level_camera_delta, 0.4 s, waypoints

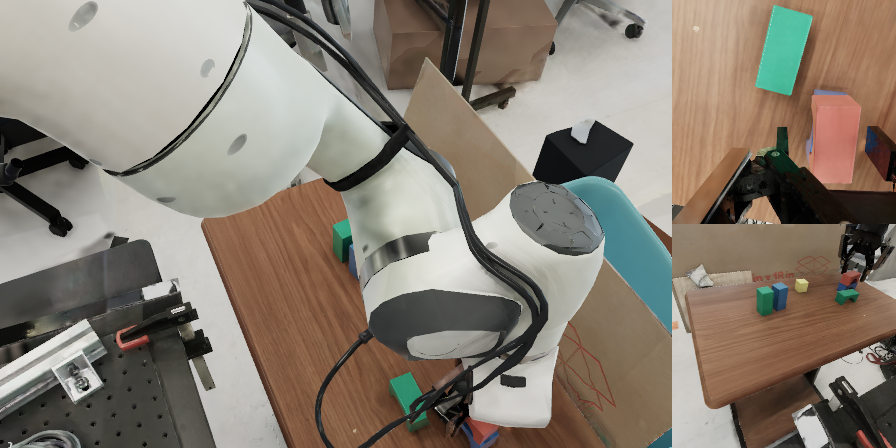R 152 670 278, -2 100 0, 79 2 61, 57. Camera 727, 0 77 64, 100 0 0

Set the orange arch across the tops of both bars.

R506506500500501498460
